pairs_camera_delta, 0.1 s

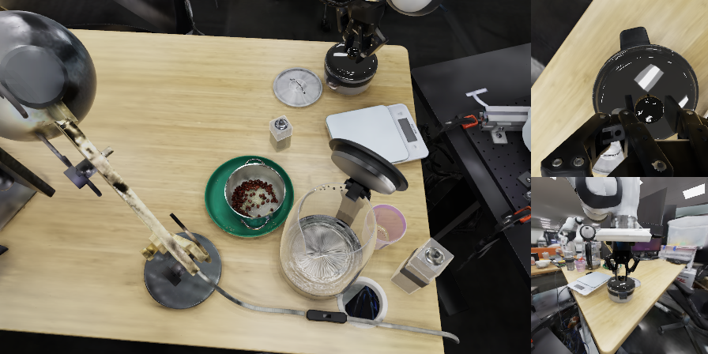R 203 -286 916, 0 45 89, 59 72 -37, 38. Camera 772, 0 -46 -89

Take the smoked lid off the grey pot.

position x=+0 y=-1 z=-1 rotation rx=-0.1 ry=+0.0 rz=+0.1 grip=-38
